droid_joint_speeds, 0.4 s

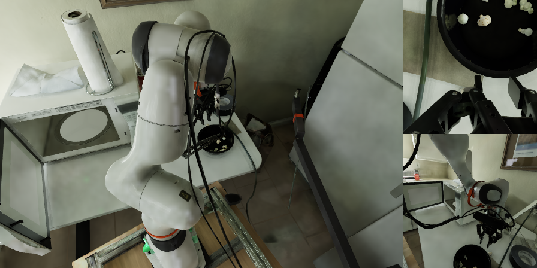R joints -57 27 17 -116 -25 130 -30, 393 -388 90, -26 -4 -96, -11 99 -1, 38. Camera -275 27 862, 58 -34 -74, -51 -86 0

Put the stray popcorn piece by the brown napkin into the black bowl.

[0.09, 0.11, 0.00, 0.12, -0.09, -0.01, -0.02, 0.58]
